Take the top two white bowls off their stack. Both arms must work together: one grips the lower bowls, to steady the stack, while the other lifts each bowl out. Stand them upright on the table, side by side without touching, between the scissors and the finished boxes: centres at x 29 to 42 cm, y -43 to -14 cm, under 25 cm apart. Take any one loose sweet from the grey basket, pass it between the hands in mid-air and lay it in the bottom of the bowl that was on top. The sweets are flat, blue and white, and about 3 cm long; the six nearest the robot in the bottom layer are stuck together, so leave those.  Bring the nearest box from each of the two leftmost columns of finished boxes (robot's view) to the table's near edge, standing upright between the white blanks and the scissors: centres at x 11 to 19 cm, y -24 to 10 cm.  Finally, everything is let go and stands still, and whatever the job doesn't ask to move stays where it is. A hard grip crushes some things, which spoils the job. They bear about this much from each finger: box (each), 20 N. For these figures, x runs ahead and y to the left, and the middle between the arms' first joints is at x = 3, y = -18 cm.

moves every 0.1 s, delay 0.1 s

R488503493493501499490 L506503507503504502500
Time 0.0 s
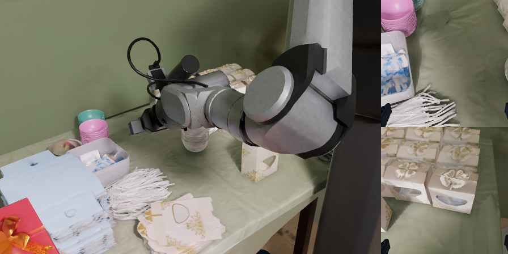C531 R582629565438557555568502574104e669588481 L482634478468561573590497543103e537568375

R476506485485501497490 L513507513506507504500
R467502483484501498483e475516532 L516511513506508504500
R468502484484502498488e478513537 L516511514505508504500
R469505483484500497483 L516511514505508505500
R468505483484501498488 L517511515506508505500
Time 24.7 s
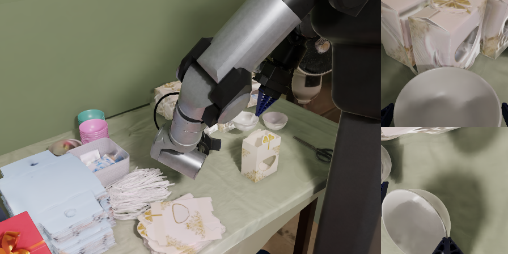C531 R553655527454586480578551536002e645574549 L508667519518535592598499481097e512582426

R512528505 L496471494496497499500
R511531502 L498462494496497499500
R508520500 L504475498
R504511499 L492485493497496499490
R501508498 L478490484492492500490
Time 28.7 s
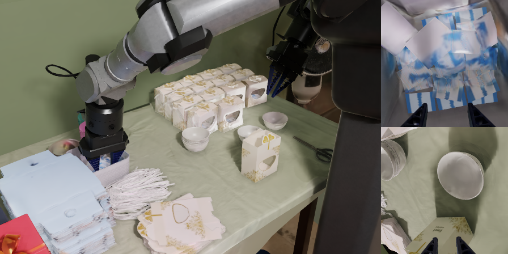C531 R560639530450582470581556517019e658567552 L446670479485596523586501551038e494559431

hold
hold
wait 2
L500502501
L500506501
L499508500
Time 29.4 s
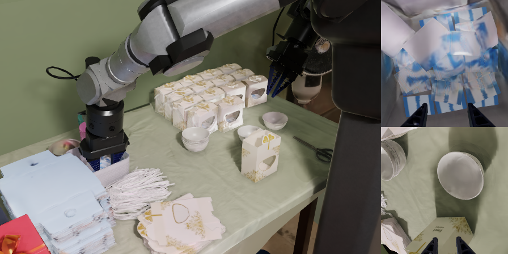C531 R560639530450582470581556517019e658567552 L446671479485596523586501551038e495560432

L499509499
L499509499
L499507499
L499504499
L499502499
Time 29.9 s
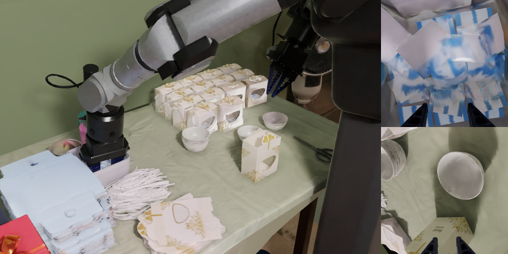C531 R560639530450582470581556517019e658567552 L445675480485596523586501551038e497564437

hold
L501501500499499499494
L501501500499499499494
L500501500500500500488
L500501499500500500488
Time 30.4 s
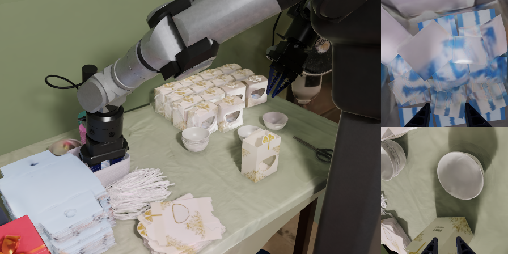C531 R560639530450582470581556517019e658567552 L445675480485596522586501552032e498565438

L500501498500500500488
L500501498500500500494
L500501498499500500494
L500500498499500500494
L500500499500500500504
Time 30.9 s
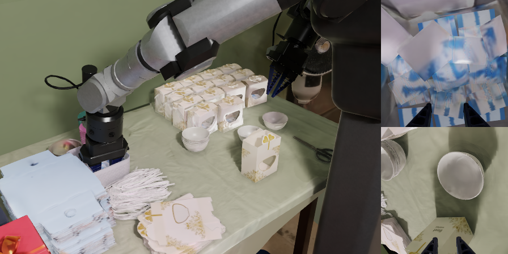C531 R560639530450582470581556517019e658567552 L445675480485596522586501552031e498565438

hold
hold
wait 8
R494497497493504500500 L501494499
R489494495487508501500 L502489498
R487495496486509501500 L501477501501501499500
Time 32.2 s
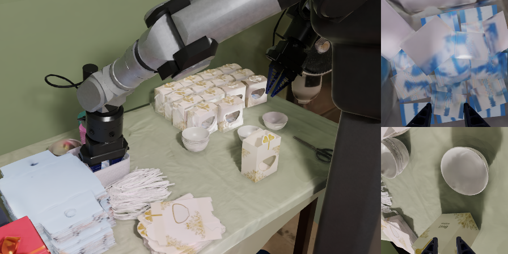C531 R559638529449579466582557509019e657567552 L445674479485596522585501552031e496563435

R488496496486509500500 L503468503502501497500
R492497497491506500500 L501475503
R493498497491506501506 L504475507502501497500
R490496495488508501506 L508468508503501495500
R492498498491507500500 L503470508503500497500
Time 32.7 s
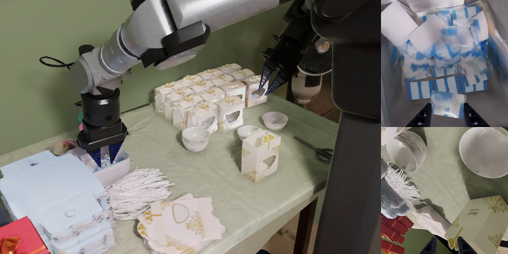C531 R554636527442570457581557485023e656571549 L447661478490597523586496552031e491554427

R491496497490507501500 L512475511503500495500
R488495495486508501500 L520473514504500492500
R492498497490506500500 L512478512504500495500
R493498498492506500500 L518486513504501494500
R491496496489507501500 L529489515504500490500
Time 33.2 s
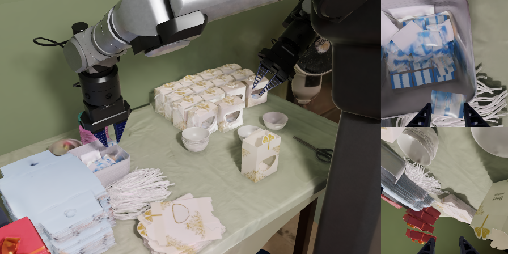C531 R549634525436561452577553465024e655575546 L454649482500596528584485552031e489547421

R491497496490506501500 L526490515504500491500
R492497497490507500505 L525490514505500492500
R490495496489508500505 L529490515505500490500
R492497496490506500500 L526491514504501491500
R491497496490506501500 L527490516505501492500
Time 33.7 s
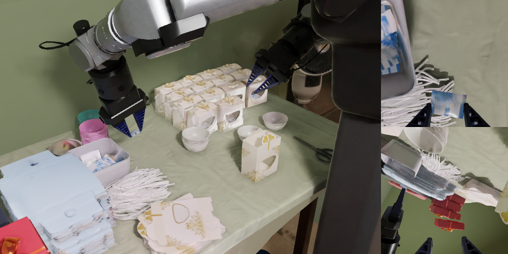C531 R545631523429550450571545446028e654579542 L468645488516592535580467550031e489547419

R490496496489508501500 L531490517505500490500
R492497496490507500500 L527491514504500491500
R492497497489506500500 L527491515504500491500
R489496496488507501500 L531489516505500490500
R491498496490507501500 L528490515505500491500
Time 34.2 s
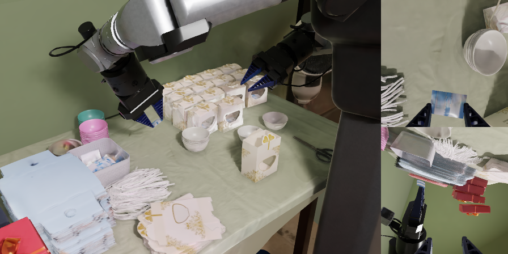C531 R540629521423539450562534430029e653583537 L483641495531585542573450547031e490549419

R491499496490507500506 L528491515504500491500
R489498496488507500506 L531490516505500490500
R490498495490506501500 L528490515505500491500
R486500494490507501500e493511482 L527490514504500491500
R482501492489507500500 L529489516504501491500
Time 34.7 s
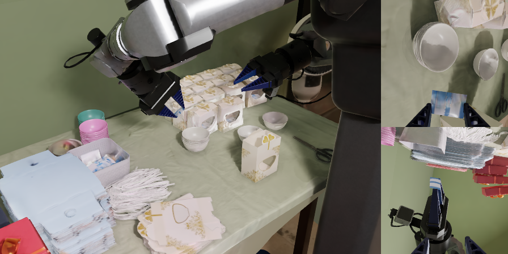C531 R535628518416529454553520417034e651587531 L498636501545576548563435544031e492553418

R483501492490506500500 L527491514504501492500
R491501497494504500500 L515494509503500495500
R491502496495503500500 L512495507502500496500
R488502496495504500500 L513494508503500495500
R487502494495503500500 L515494508503500495500
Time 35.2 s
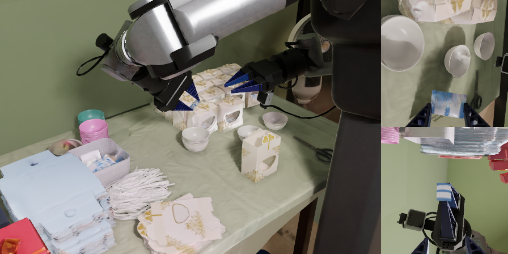C531 R528628516412522458545508411034e647590525 L508634506553568551555427540031e493556419

R490503495496502500500 L511495507502500497500
R492502496497502500500 L509495507502500497500
R493500497498502501500 L507495507502500497500
R494501497498501500500 L505496505
R495502498498501500500 L505496505501500499500
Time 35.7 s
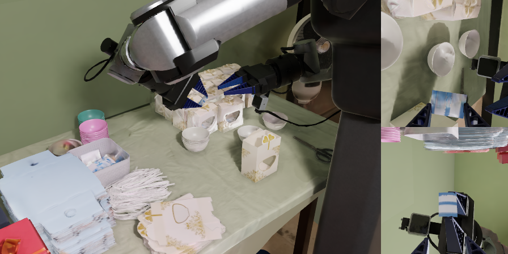C531 R523629514410519460541503409034e644592521 L513632508557563553550423538031e494558419

R495501498498501500500 L506496505501500498500
R494500497498501500500 L505497505
R496500498 L503497504502500499500
R497499499 L502498503
L501498503
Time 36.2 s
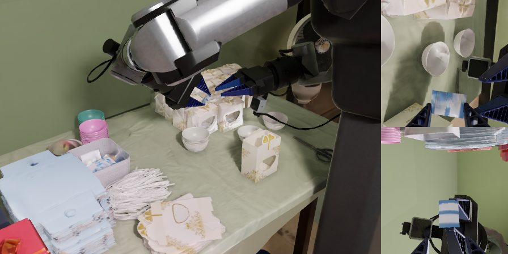C531 R522629513410519461540501408034e642592520 L515632509558561553549421538031e494559419

L501497504
L500497503
L500497503
L500498503
L500499502
hold
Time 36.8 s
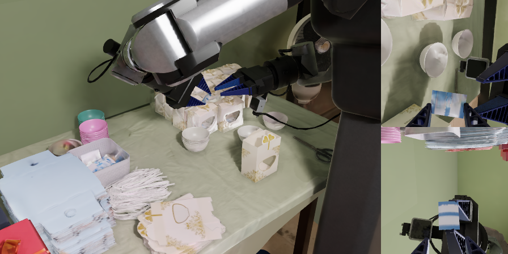C531 R521629513410519461540501408034e641592520 L515631509558561554549421537031e494559419

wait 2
R487504493
R474508487
R478506488
R488505495
R496503499
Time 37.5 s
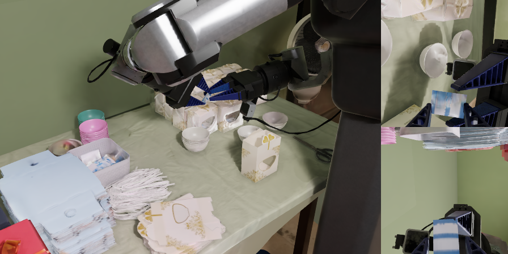C531 R513631509410518461540500408034e634593518 L515631509558561554549421537031e494559419

hold
R500501501500500500494
R500501501500500500494
R500500501500500501488
R500499501500500501488
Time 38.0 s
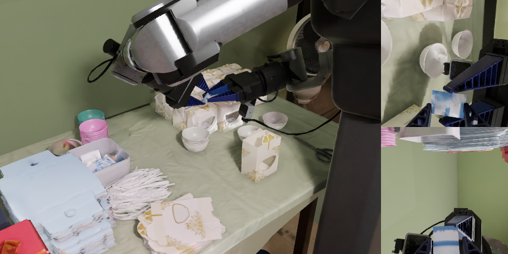C531 R513632509410518461540500408027e633593518 L515631510558561554549421537031e494559419

R500500501500501500488e502499504
R500500500500500500489
R501500499501499500494
R501500499500500500494
R500500499500500500494 L501500500499500500514
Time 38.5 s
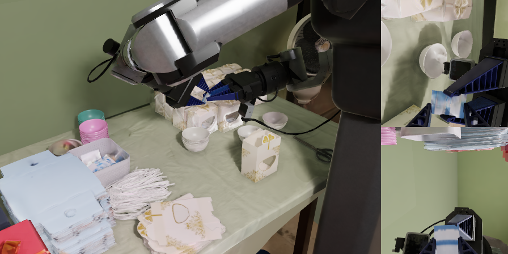C531 R513632509410518461540500408021e633592519 L515631510558561554549421537031e494559419

R500500499500500500504 L501500500499500500512
L500500500500500500506
hold
hold
hold
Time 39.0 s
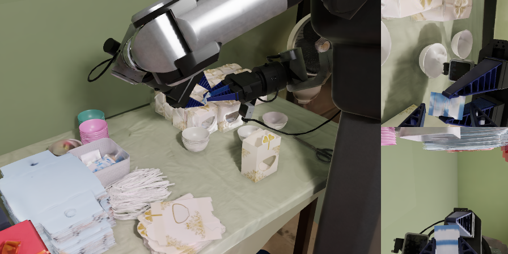C531 R513632509410518461540500408021e634592520 L515631510558561554549421537042e494558419

R513499507502500497500 L491493494496495499500
R527497513504499494500 L483486488493490499500
R530501514506494490500 L486490494491488499500
R524503511507490487500 L495498503490488499500
R521503515508489487500 L500504508489489499506
R522505515508489487500 L500506511489489499506
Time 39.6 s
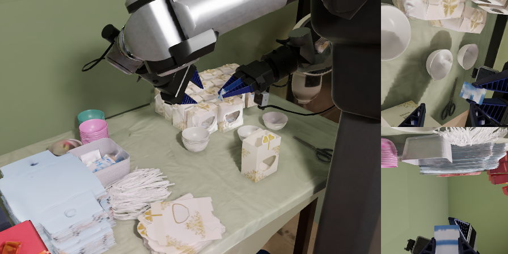C531 R525633516418537456548500412021e643586534 L509628508549569554537428558043e492552416

R522507515508489487500 L501507512489489499507
R522506515507489487500 L501508513488489499500
R522507516507489487500 L502508514489489499505
R522508518508489487500 L502507515489489499500
R523510519509492486500 L502508513489489498505
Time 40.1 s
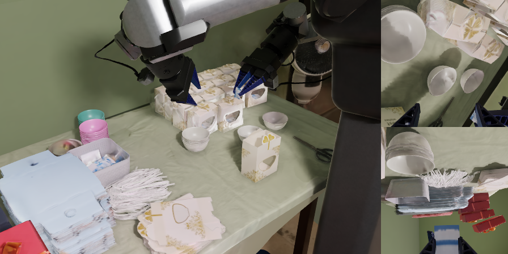C531 R537636523441561447565497424021e642573550 L509633514538579548519443580052e490550423

R524510520510495486500 L501508513489489499500
R527510518511498487500e507485511 L500509512488488499505
R527511519513501489500e512486509 L501507513489489499500
R516506510508501494500 L500505508493494500500
R517506509508501493500 L501505508493494499500
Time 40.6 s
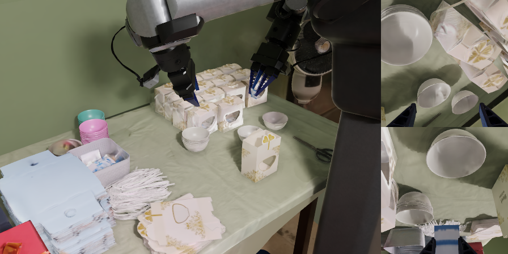C531 R550642534460582459567496426021e642563557 L509637521531587538499460592058e490550435

R524510516511503490500 L501508510489490499500
R517507511508501493500 L501504508493493500500
R517507509508501493500 L501504508495493500505
R524511516512503490500 L501508510492488500505
R517508510507501493500 L503505508495493500500
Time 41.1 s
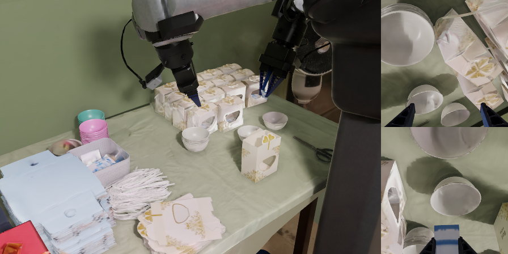C531 R560646541472593476563499422021e645558559 L509640525527591530482474595061e492550443

R514512507507500493500 L501505508495492501500
R519520514511502490500 L501508510492486501500
R513514506507500493500 L504504509496493500500
R507518503504499494500e492512494 L501503506497495501500
R507528506504499493500e487518491 L500505506495491501500
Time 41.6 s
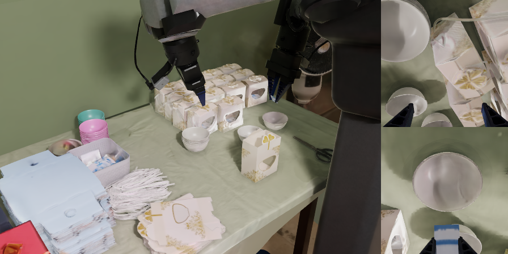C531 R569653546485598490562502422021e643558560 L510643529521594526466482592063e494551451

R509532505503499493500 L504505508496492501500
R508523505503499494500 L501504505497494501500
R504511501502500497500 L503505507495491500500
R500503501 L504507511493486501500
L505507513493487501500
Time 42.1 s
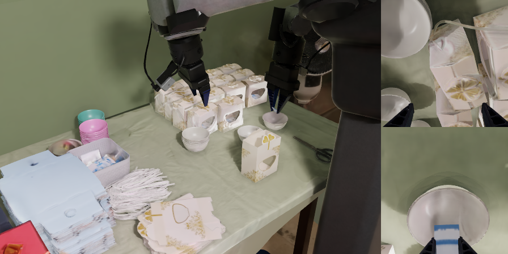C531 R571663548494600495564500423021e638563557 L511646533516596521450490586063e497552457

L503506510494490501500
L501505508495491501500
L500503504497495501500
L500503503497496501500
L501503503497495501500
